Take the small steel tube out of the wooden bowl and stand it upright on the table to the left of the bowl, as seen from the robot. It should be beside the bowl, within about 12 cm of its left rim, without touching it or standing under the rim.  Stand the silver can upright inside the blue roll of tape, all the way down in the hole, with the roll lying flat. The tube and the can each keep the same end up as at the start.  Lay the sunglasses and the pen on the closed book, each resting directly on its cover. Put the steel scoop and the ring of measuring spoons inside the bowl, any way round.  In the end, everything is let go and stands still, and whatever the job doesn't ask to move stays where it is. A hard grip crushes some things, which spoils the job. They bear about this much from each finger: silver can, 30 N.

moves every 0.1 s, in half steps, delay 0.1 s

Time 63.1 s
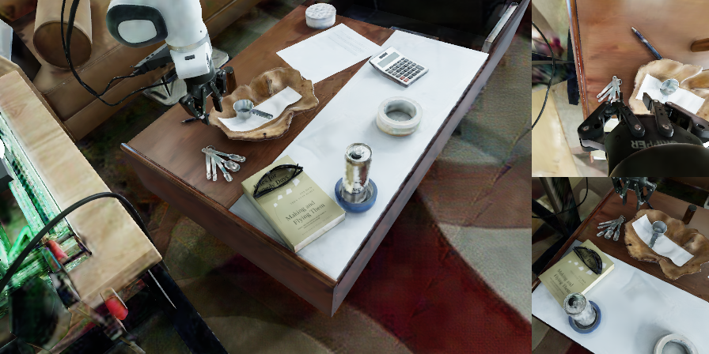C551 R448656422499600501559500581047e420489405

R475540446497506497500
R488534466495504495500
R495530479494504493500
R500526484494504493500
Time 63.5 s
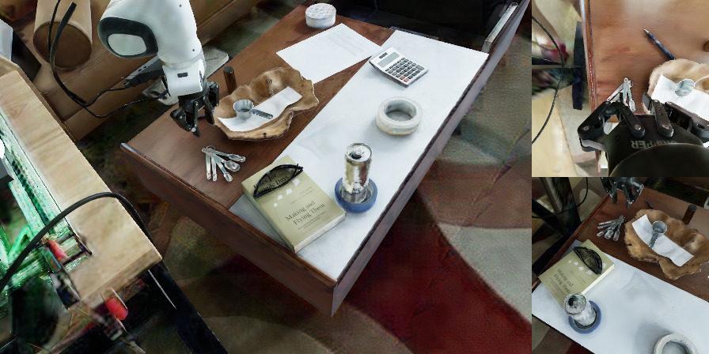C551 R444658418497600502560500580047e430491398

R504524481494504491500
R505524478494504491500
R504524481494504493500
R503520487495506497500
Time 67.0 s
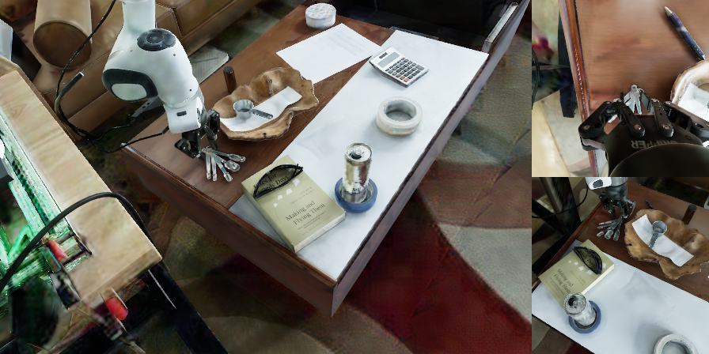C551 R443678416505600507560491580033e439515391

R504508501501502498470
R504504501501504498481
R502504501502504500484
R502504501500502500484
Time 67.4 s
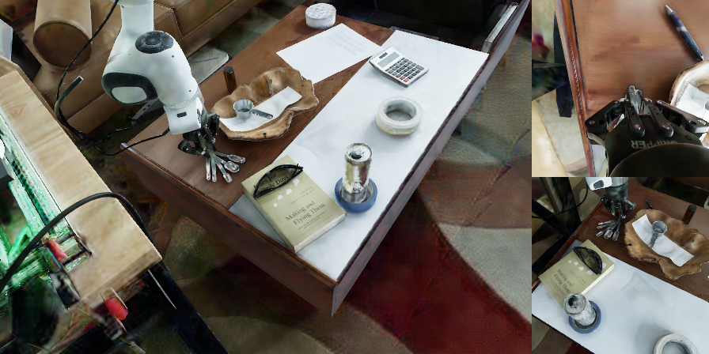C551 R443679416507599508560489579020e439517390

R500504502500502500484
hold
hold
hold
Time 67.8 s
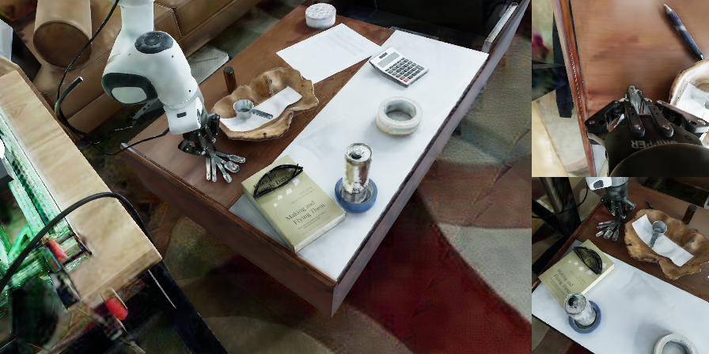C551 R443679416507599508561489579020e439517390

hold
R500490500
R500476500
R500446500
R500414500
R503386503
R503366503
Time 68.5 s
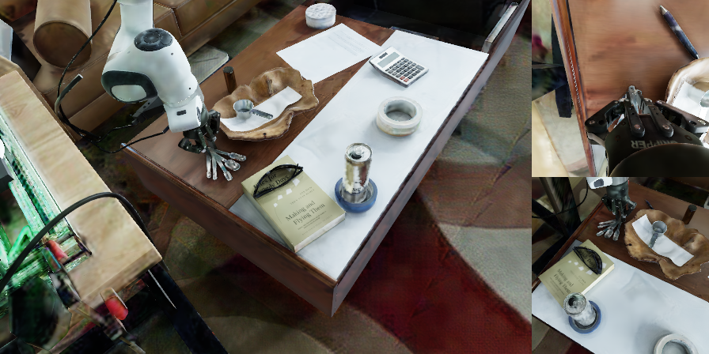C551 R445675418508599509561488579020e439513390

R507374503
R507390503
R497418495497498507490
R487442489496496507490
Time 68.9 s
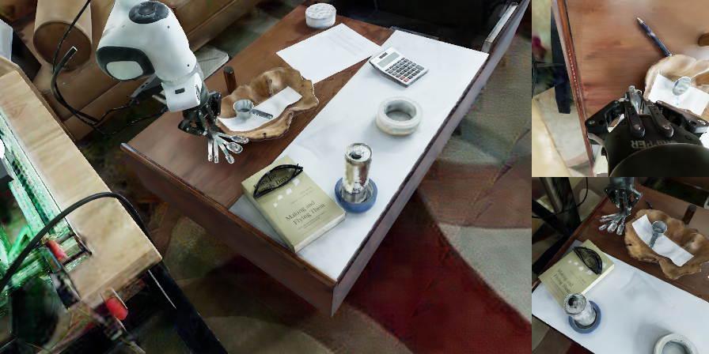C551 R448663421510599510561486578020e439503391

R482458484496496507490e482442510
R481466482495496505490
R484468483495498505490
R486468485495498505490
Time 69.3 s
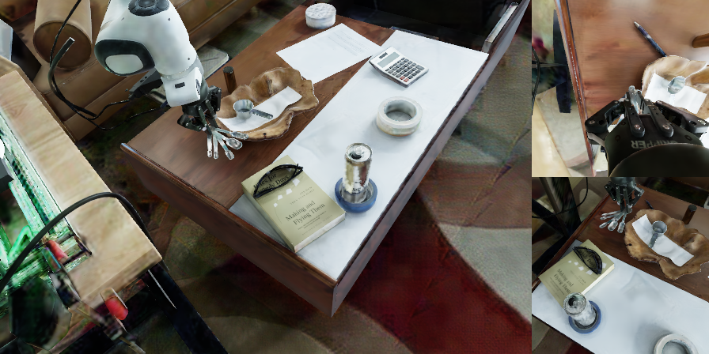C551 R447662420508599509561487578020e438499391

R492468492
R499470496
R504476501
R505486503
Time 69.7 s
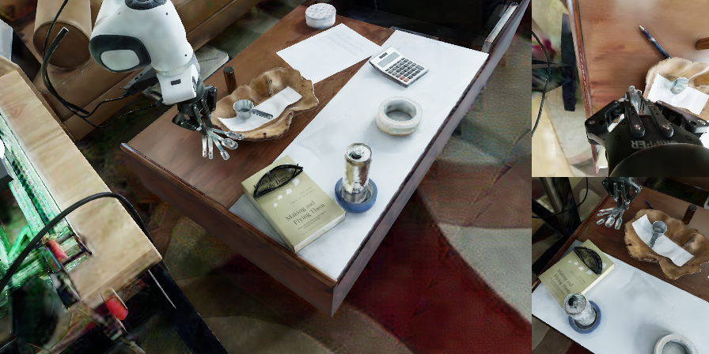C551 R446658419506599508561490579020e437496392

R504496501
R502504500
R502508500
R500508500
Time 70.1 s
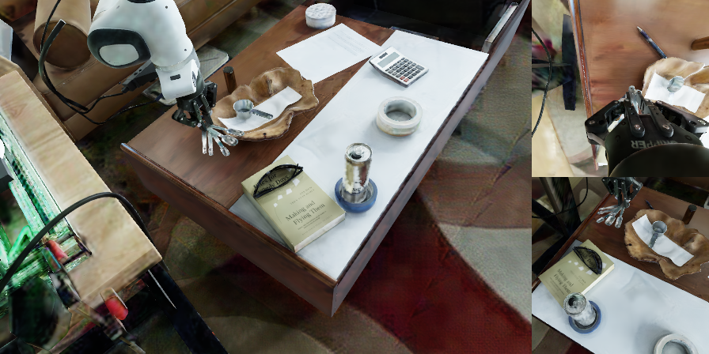C551 R446657419506599508560490579020e437493392

R500508502
R500508502
R500508502
R500508502
R500508502
R503506503
R503506505
R505504505
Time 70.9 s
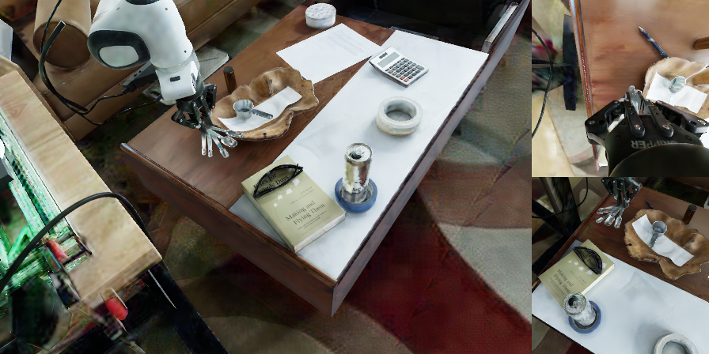C551 R446658418506600508561490579020e437494392

R503502503
hold
hold
hold
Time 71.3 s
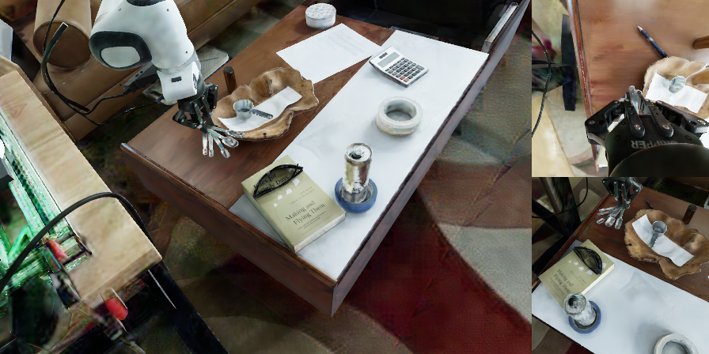C551 R446658419506599508561490579020e436495393

hold
R511496514499494496490
R522496526497490497490
R550494554492478494490
R570490578488470493490
R593482608486462491490
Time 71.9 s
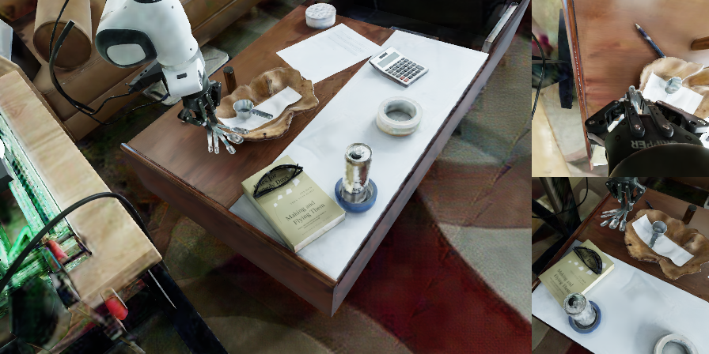C551 R451659423508600506555491583020e429495399

R607472631485456489490
R613472640485454489490
R615478633485454487490
R609508606483458488490
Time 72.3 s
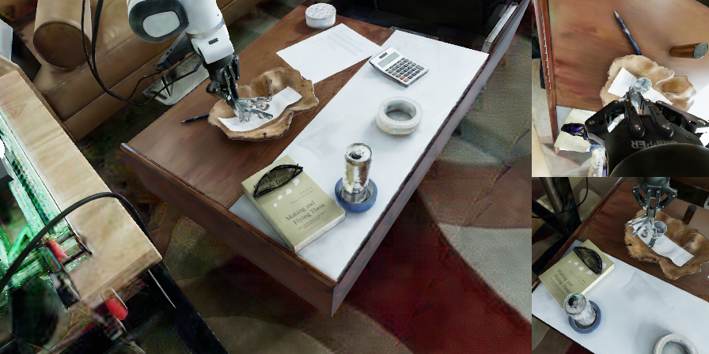C551 R466653446513599503533493594020e412497412

R602538577481462488490
R582576545484474491490
R564600526488486494490
R543602510491494496490
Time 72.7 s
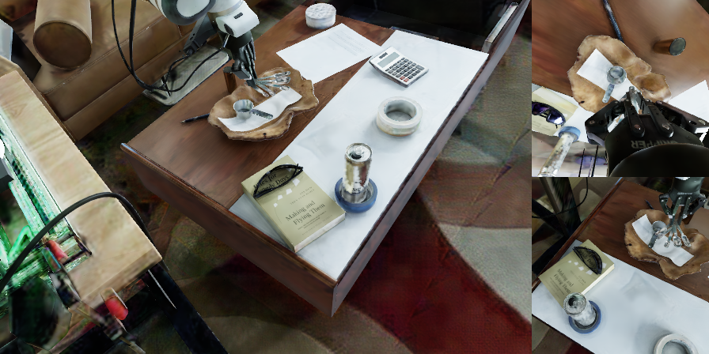C551 R476658457516599500518497598020e407507415

R531592501493498497490
R526570498
R526552496
R526530496
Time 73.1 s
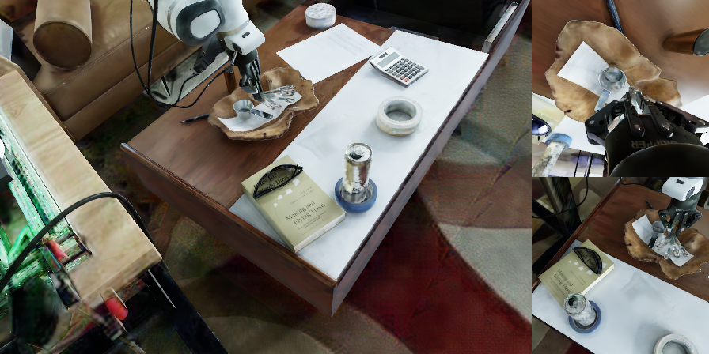C551 R477670458518598499516498599020e407519414

R523516495
R523506493
R520502489
R516500490496502501524
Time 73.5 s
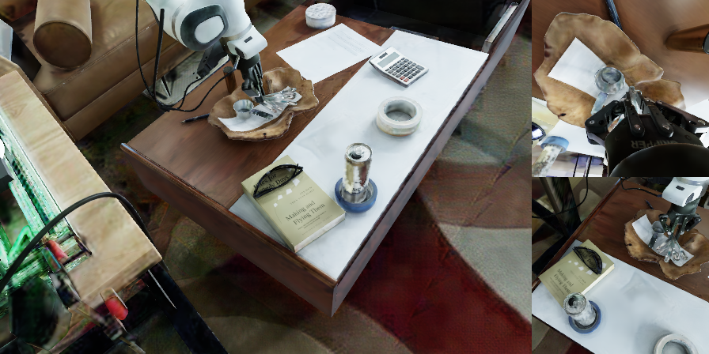C551 R479672458518598498516499599020e408523413

R510502491498502500524
R503502495498500500524
R497504497498500500515
R494504499500500500505
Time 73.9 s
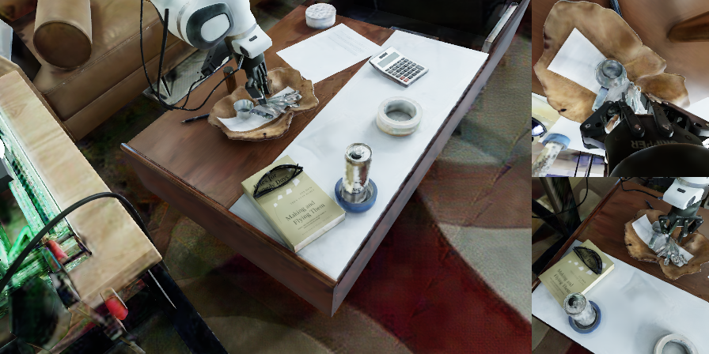C551 R481671457517598497517500599044e409523413

R496502499
R496502499
R496500501
R497498503
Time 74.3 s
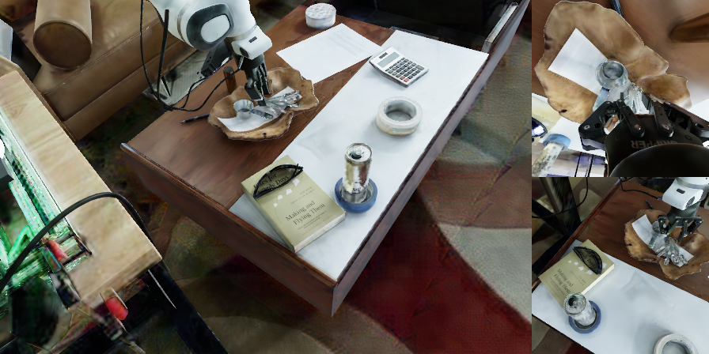C551 R481672457517598497517500599044e409523413

R497498503
hold
hold
hold
hold
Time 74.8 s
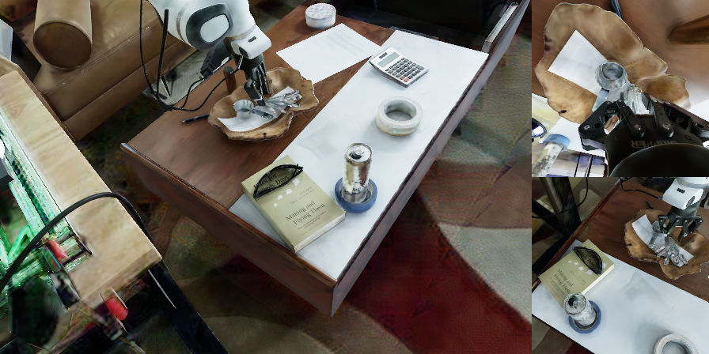C551 R480672458518598497517500599044e409523413

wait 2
R500482498
R500464498
R491430496
R480396494
R440392489498486509490
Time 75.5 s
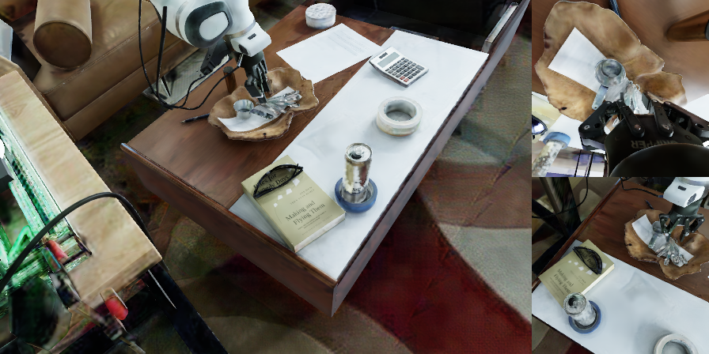C551 R481667458519598498517498598044e408518414

R401400480497472515490
R357430470497460521493
R328456460495452524500
R317476454495444524500
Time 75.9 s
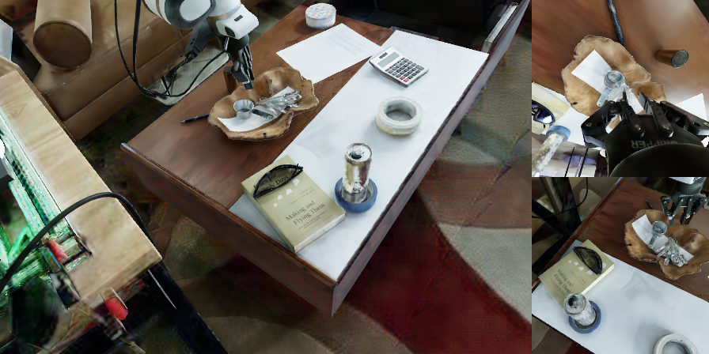C551 R466658458512599500503499600033e406505415

R319488454496440526500
R340502457496452519500
R366510461499466515500
R404514469500478508500
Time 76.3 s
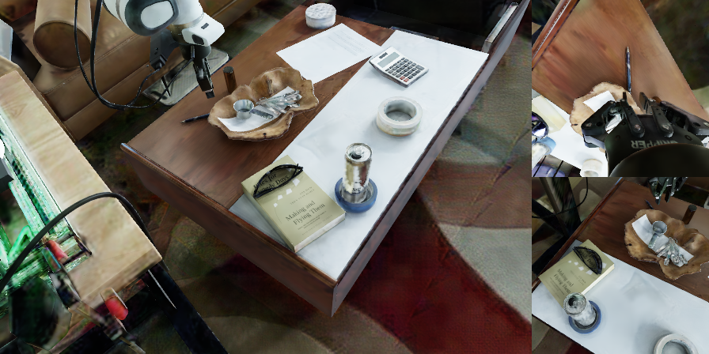C551 R439661454502600500480500598033e404498416

R432518475499486504500
R467510483499490502500
R491504490500492500500
R503500493500492500500
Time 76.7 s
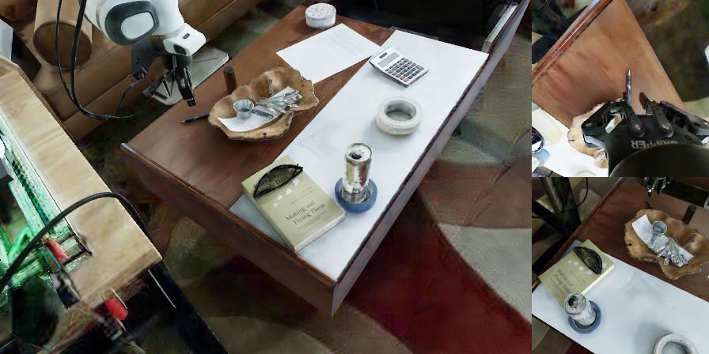C551 R431663452500600500477500597033e403498416

R505500495500494500500
R504500493500494500500
R504500493500494500500
R503500493
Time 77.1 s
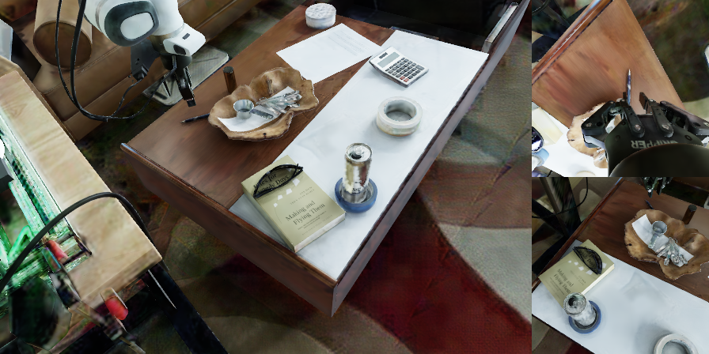C551 R431663452501600501475500597033e403498416

R503500495
hold
hold
hold
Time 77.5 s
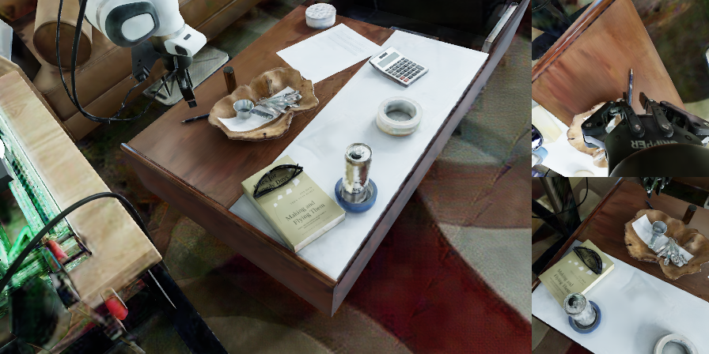C551 R431663451501600500474500597033e404498416

hold
hold
hold
hold
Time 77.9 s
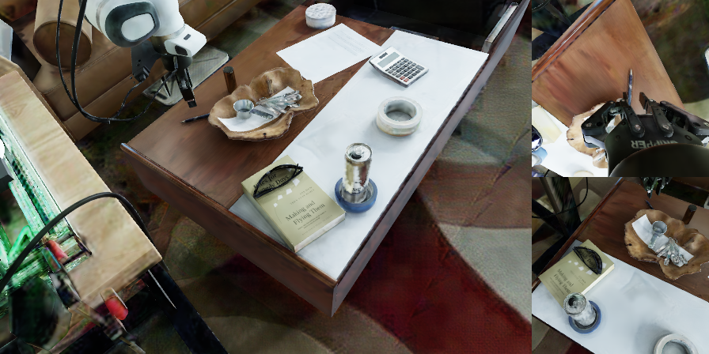C551 R431663451500600501474500597033e404498416

hold
R498514500
R499532502
R497560503500498500500
R497584507
R500590510
R503586514501498498500
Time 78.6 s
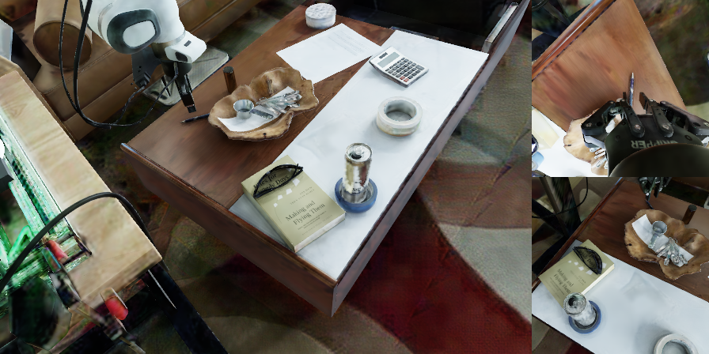C551 R430670450500600500473500596033e404503416

R506572515
R506558517
R506540517
R506526517
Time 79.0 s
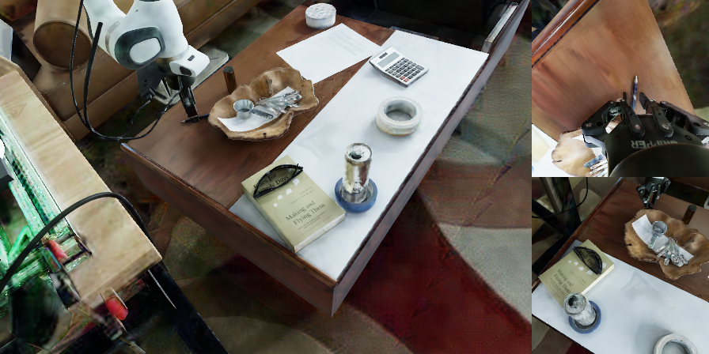C551 R429678450500600500472500596033e404511416

R506518515
R505514513
R504512509
R504512507
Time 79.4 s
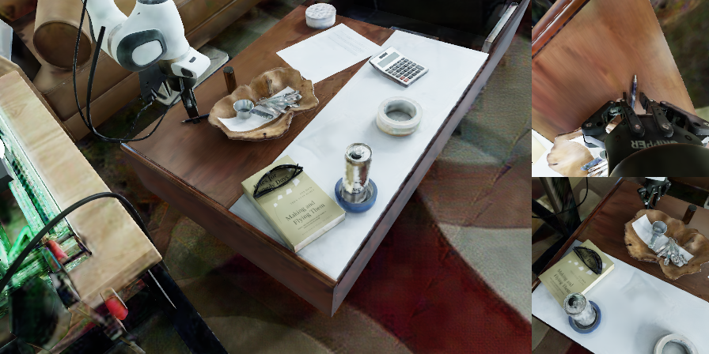C551 R430678451500600500472500596033e404513416

R501512506500502500466
R501510504500502500466
R500506502500502500470
R500502502498502500480
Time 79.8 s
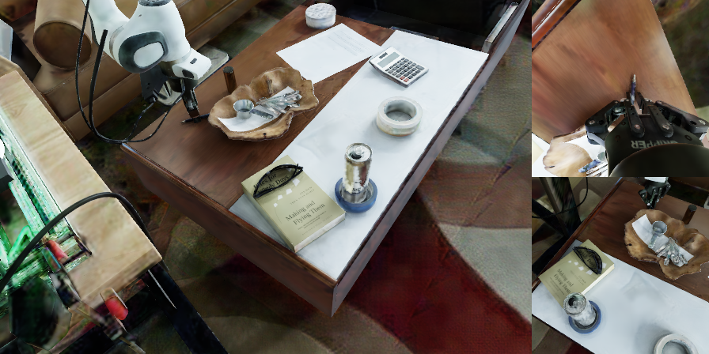C551 R430680452500600501472499596009e404514416

R500494500498502500491
R499496496498502500492
R499494496498500500492
R499494496498500500492
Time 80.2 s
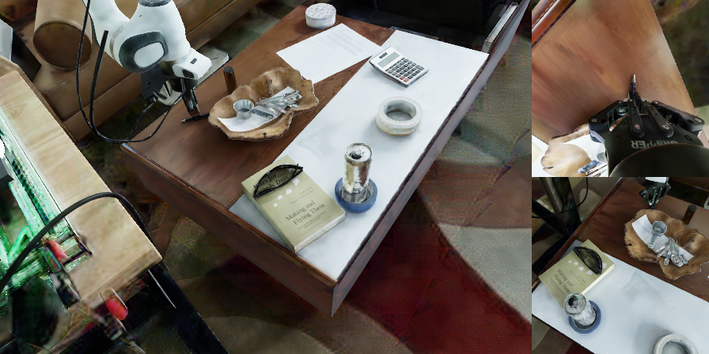C551 R430680453501600501472499596008e404514416

R499494496
R499494496
R499494496
R499494496
R490484500
R479472505
R470450511
R462428513
R468398505
R477376497
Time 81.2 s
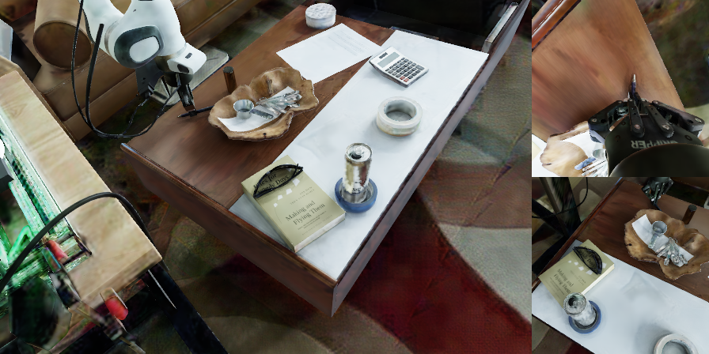C551 R426675456501600502471498596008e401509417

R490364482
R496360472495502503492
R499380461495504503492
R502402454495502503492
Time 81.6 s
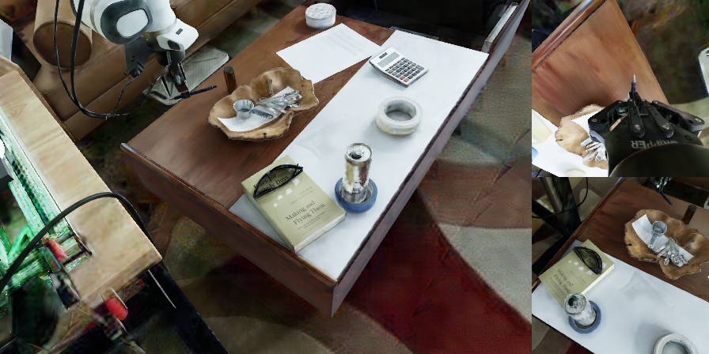C551 R427659457502600503471498596008e399496417

R497434460495502503492
R492458465495502503492
R490474474
R489482480
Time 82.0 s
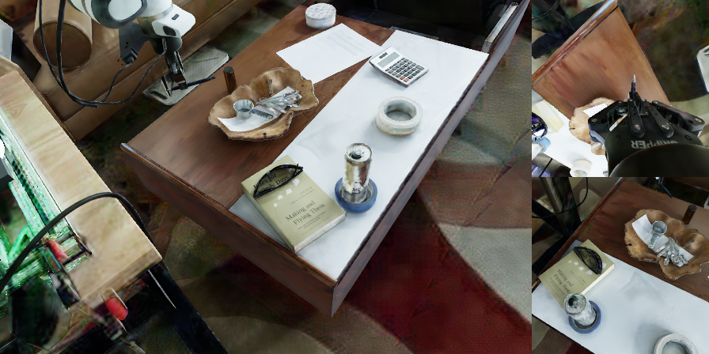C551 R428652454502600501472499596008e399488415

R491484486
R491484488
R492484492
R495486495
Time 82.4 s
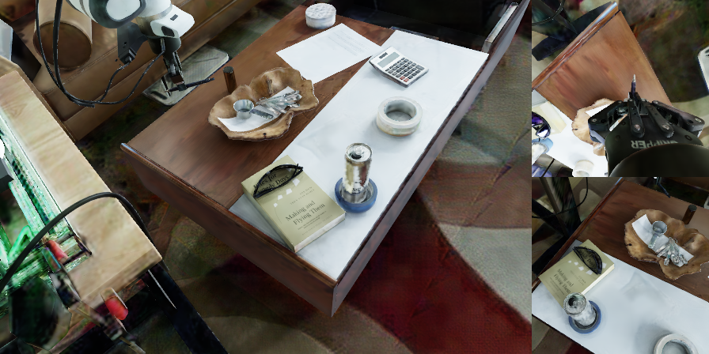C551 R427652453501600500473500596008e399487415

R497490497
R500496498
hold
R502504500
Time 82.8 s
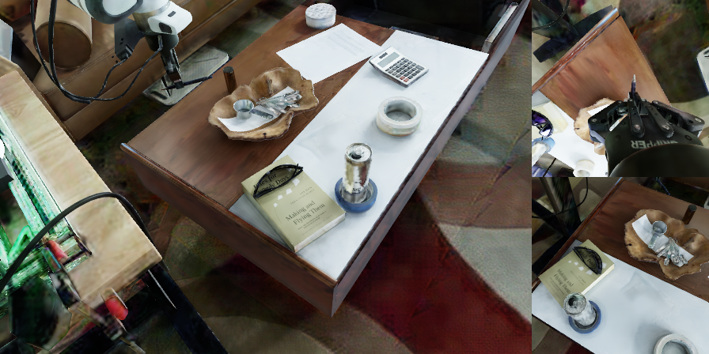C551 R426650452501600500473500596008e398485415

R502504500
R502504501
R500504502
R500504502
R500504502
R500504502
R500504502
R512506489
R523506474
R548508442
